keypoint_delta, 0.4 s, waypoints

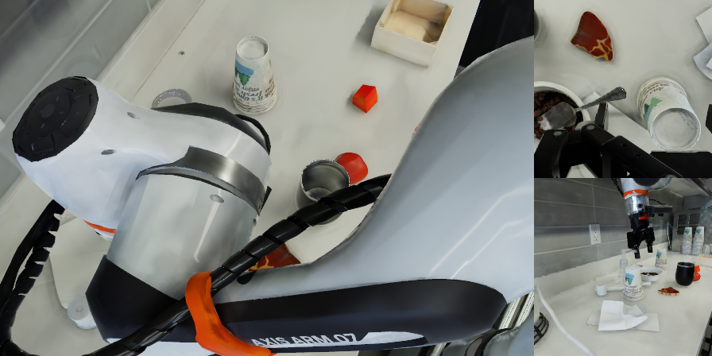R -92 601 192, 15 99 2, -44 9 -90, 88. Camera 789, 0 88 47, 100 0 0

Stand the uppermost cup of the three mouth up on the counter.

R469508458484456575593502563
